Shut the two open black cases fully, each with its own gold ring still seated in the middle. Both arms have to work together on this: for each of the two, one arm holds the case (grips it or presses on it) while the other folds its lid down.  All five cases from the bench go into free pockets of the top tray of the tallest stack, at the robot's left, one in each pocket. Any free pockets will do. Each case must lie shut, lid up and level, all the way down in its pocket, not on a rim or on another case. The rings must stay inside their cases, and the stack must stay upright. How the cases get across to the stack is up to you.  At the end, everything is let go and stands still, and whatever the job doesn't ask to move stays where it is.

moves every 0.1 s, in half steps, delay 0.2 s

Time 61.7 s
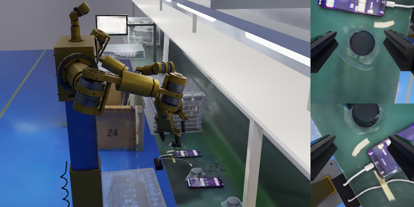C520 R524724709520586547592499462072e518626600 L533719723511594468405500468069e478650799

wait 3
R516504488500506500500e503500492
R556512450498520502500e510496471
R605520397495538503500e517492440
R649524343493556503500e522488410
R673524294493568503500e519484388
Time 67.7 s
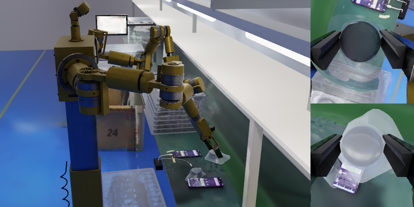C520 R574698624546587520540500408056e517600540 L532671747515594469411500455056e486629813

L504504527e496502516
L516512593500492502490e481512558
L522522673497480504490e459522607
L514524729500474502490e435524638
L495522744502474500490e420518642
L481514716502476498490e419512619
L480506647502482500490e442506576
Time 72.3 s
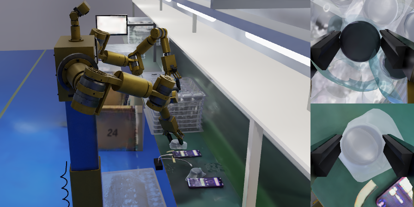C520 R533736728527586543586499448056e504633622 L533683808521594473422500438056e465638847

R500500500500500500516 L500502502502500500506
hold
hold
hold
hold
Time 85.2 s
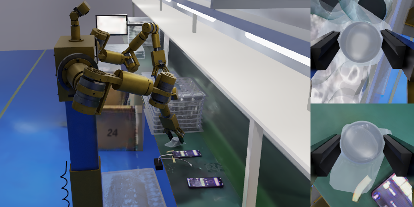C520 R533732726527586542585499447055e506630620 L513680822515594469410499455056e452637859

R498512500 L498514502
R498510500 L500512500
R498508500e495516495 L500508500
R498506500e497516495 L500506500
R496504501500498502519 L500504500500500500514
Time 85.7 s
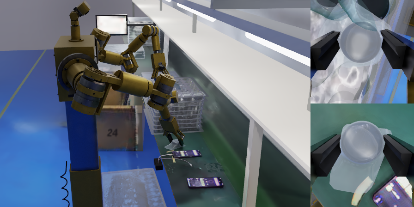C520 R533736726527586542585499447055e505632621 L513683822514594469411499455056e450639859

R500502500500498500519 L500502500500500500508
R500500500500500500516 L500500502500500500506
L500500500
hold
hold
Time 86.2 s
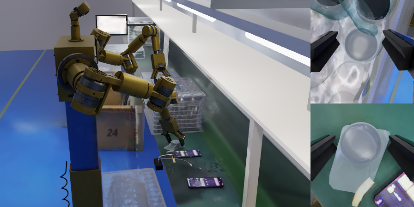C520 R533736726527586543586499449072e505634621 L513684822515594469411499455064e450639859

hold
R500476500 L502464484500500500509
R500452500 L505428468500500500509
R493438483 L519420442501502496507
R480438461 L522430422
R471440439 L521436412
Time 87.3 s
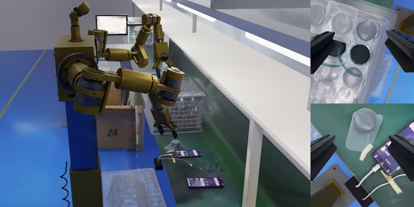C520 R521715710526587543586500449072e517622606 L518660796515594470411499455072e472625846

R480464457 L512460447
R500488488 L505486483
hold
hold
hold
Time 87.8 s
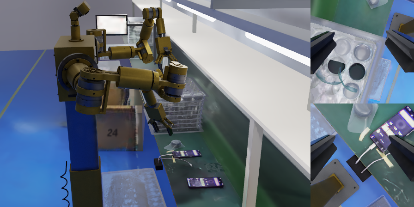C520 R514707698526587543586500449072e521615598 L521650783516594469410500455072e480616837

L506510489500498502500e503504494
L522538461497496504500e507520479
L541580427497494508500e513544457
L552624399498492510500e516564438
L551660378498492510500e510582423
L540690367501494508500e499596411
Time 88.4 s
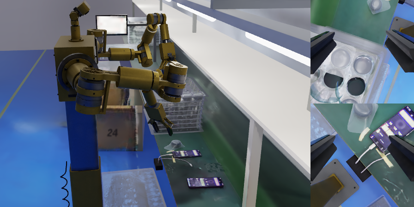C520 R515707698526587543586499449072e521615598 L528661773515594469413497451072e481622831

L521706362503498505500e488602405
L499704362504502501500e474602405
L479688369504506499500e465594412
L465658381503510496500e461580423
L462616405501510496500e464560442
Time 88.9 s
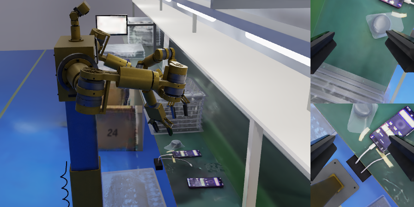C520 R515707698526587543586499449072e521615598 L538707739516594470415497447072e479645811

L468570443500506498500e475536464
L483528477e490514484
L495508495
hold
hold
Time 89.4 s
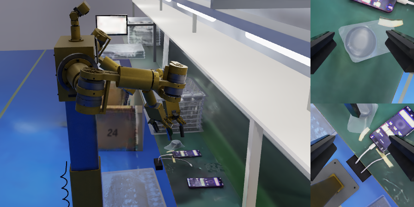C520 R515707698526587543586499449072e521615598 L532728723516594470412500452072e473656800

hold
L502508500500502500510
L502518500500502500510
L500524500500500502508
L498524500
L500522500
L498522500
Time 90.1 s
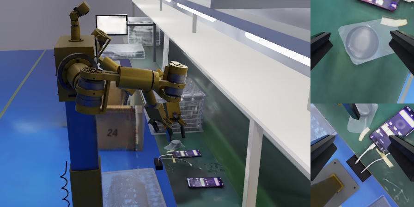C520 R515707698526587543586499449072e521615598 L533732723516594470412500452081e472657800

L498518500
L498516502
L500512502500500500492
L500508500500500500492
L500504500500500500460
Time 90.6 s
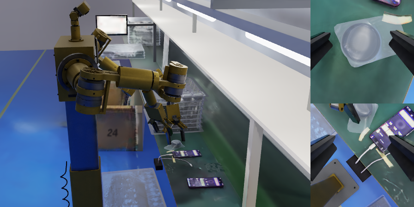C520 R515707698526587543586499449072e521615598 L533736723516594470412499452080e471658799

L500502500502500500465
L498500500502500500476
L498500500500500500484
L500500500500500500484
L500500500500500500484
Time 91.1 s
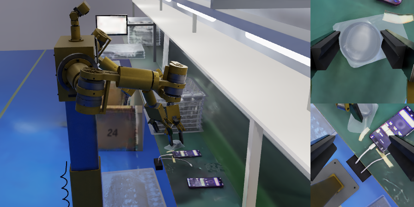C520 R515707698526587543586499449072e521615598 L533737723516594470412500453056e471658799

L500456500
L500414502
L507394507498504498490
L506394515498508498490
L507398533
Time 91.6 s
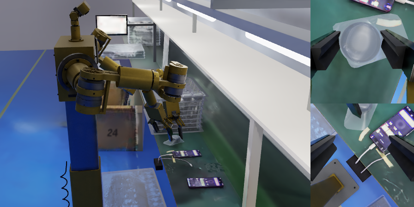C520 R515707698526587543586499449072e521615598 L531726723515594470412499453056e474655800

L508400544
L506404552
L506404552
L506404552
L506404552
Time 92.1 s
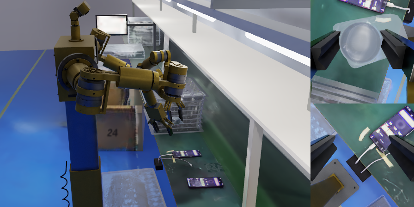C520 R515707698526587543586499449072e521615598 L531702733514594469410499456056e480645806

L507404550
L507402550
L506402552
L506402552
L506440529
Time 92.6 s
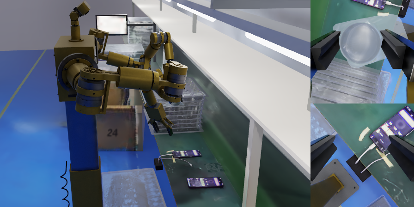C520 R515707698526587543586499449072e521615598 L531678746514594469410499456056e485633812

L507478509
hold
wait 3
L504504517e497502510
L514512569500494502490e485510542
L522522635498486502490e467516582
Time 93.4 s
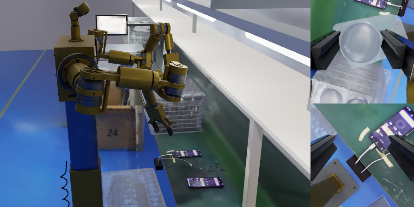C520 R515707698526587543586499449072e521615598 L532668752515594469410500456056e486627817

L522528689498482502490e446522613
L509530724500478502490e428518627
L491526733500476502490e416512625
L475520721502478500490e412508610
L469512679502482498490e425502584
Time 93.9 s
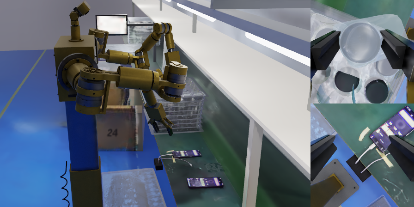C520 R515707698526587543586499449072e521615598 L536673792518594470416499446056e475630838

L475504613502488498490e450500551
L487502547502494500490e479498521
L497502510
hold
hold
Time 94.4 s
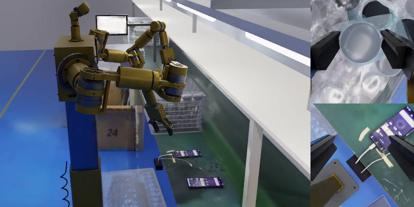C520 R515707698526587543586499449072e521615598 L530676824521594474422500438056e462631854

hold
L501510504
L502522510
L501518508
L499516504
L500518500
L500518500
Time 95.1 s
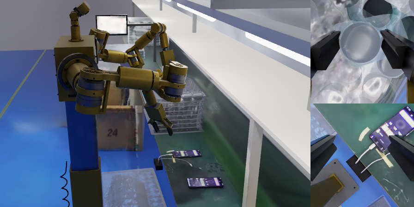C520 R515707698526587543586499449072e521615598 L531679824521594473421500438056e460633855

L500516502
L498514502
L498512500
L500508500
L500506500
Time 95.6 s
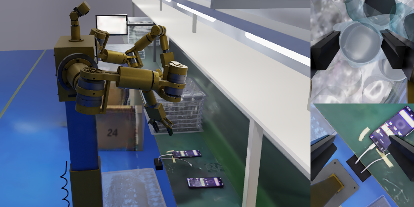C520 R515707698526587543586499449072e521615598 L531683824521594473422500438056e459634855

L500504500500500500514
L500502500500500500508
L500500500500500500506
hold
hold
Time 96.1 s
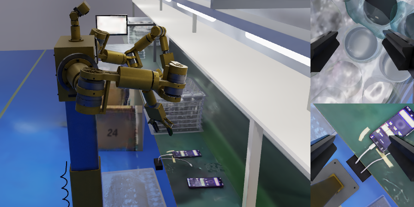C520 R515707698526587543586499449072e521615598 L531684824521594473422500438064e459635855

hold
L501452494500500500509
L502402486500500500509
L513378470499500496507
L515380458
L510428473
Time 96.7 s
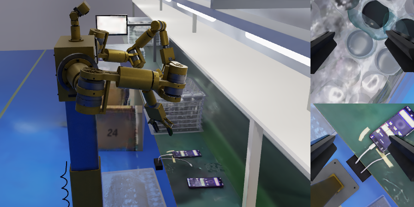C520 R515707698526587543586499449072e521615598 L530672823520594474422499437071e463629854

L508472489
hold
hold
hold
hold
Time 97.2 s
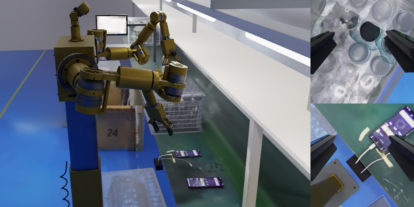C520 R515707698526587543586499449072e521615598 L532660818522594473422500438072e469622850

hold
hold
hold
hold
hold
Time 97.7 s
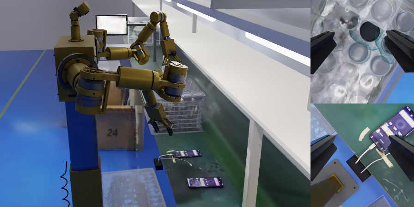C520 R515707698526587543586499449072e521615598 L532660818522594473422500438072e469622850

hold
hold
hold
hold
hold
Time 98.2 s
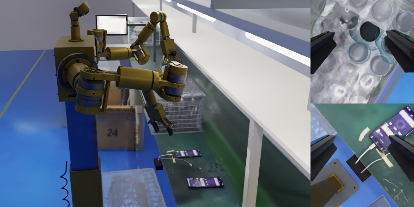C520 R515707698526587543586499449072e521615598 L532660818522594473422500438072e469622850

done
